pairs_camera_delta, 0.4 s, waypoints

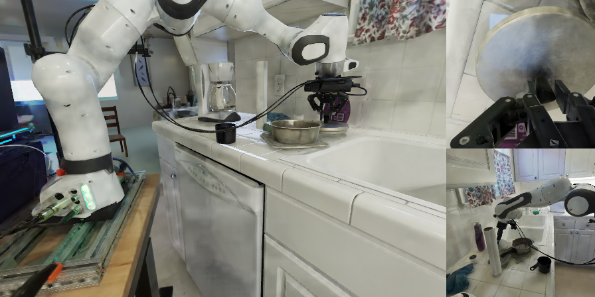R 394 -121 832, 22 79 57, -86 -12 50, 22. Camera 198, -3 -96 -28

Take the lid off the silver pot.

position x=+12 y=+2 z=+1 rotation rx=+0.1 ry=+0.7 rz=-0.4 grip=-22
